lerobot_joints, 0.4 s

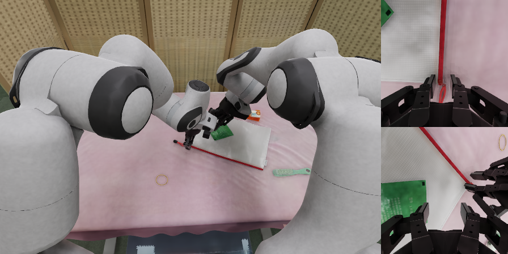R joints -1 33 5 -108 37 124 93, 573 -107 66, -20 53 -83, -29 78 56, 50. L joints -21 28 -7 -121 14 148 24, 505 -12 29, 2 7 -100, -95 31 0, 25. Camera -56 7 795, 65 -2 -76, -1 -100 3
{"right_j1.pos": -1.0, "right_j2.pos": 33.0, "right_j3.pos": 5.0, "right_j4.pos": -108.2, "right_j5.pos": 36.6, "right_j6.pos": 124.0, "right_j7.pos": 92.9, "right_grip.pos": 59, "left_j1.pos": -21.0, "left_j2.pos": 28.5, "left_j3.pos": -6.9, "left_j4.pos": -121.5, "left_j5.pos": 14.3, "left_j6.pos": 148.0, "left_j7.pos": 23.5, "left_grip.pos": 29}

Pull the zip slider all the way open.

{"right_j1.pos": -1.0, "right_j2.pos": 33.0, "right_j3.pos": 5.0, "right_j4.pos": -108.2, "right_j5.pos": 36.6, "right_j6.pos": 124.0, "right_j7.pos": 92.9, "right_grip.pos": 59, "left_j1.pos": -20.9, "left_j2.pos": 29.6, "left_j3.pos": -7.0, "left_j4.pos": -121.0, "left_j5.pos": 14.3, "left_j6.pos": 149.1, "left_j7.pos": 23.7, "left_grip.pos": 1}
